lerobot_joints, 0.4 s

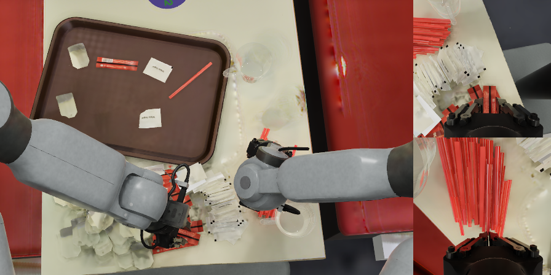R joints 38 62 -111 113 -25 -30 -53, 461 -154 21, 47 -14 -87, 29 96 0, 5. L joints 136 73 -63 -119 -75 23 0, 246 19 24, -8 -29 -95, -98 19 3, 25. Camera 115 -34 1260, 27 2 -96, 8 -100 0
{"right_j1.pos": 38.1, "right_j2.pos": 61.5, "right_j3.pos": -111.2, "right_j4.pos": 113.1, "right_j5.pos": -24.7, "right_j6.pos": -30.2, "right_j7.pos": -53.1, "right_grip.pos": 5, "left_j1.pos": 135.6, "left_j2.pos": 73.1, "left_j3.pos": -63.3, "left_j4.pos": -119.5, "left_j5.pos": -75.2, "left_j6.pos": 23.0, "left_j7.pos": -0.1, "left_grip.pos": 27}

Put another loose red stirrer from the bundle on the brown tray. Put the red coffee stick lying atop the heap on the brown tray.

{"right_j1.pos": 37.7, "right_j2.pos": 61.8, "right_j3.pos": -109.2, "right_j4.pos": 112.9, "right_j5.pos": -25.2, "right_j6.pos": -29.6, "right_j7.pos": -55.1, "right_grip.pos": 0, "left_j1.pos": 132.3, "left_j2.pos": 72.2, "left_j3.pos": -64.4, "left_j4.pos": -121.6, "left_j5.pos": -76.6, "left_j6.pos": 23.9, "left_j7.pos": 1.3, "left_grip.pos": 18}
